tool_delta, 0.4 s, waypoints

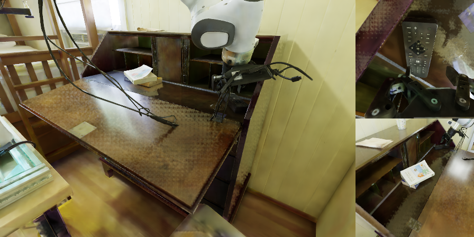R 205 235 650, 12 87 47, -98 18 -8, 76. Camera 285, 0 47 88, 100 -1 0

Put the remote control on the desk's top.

R501484529504498499499
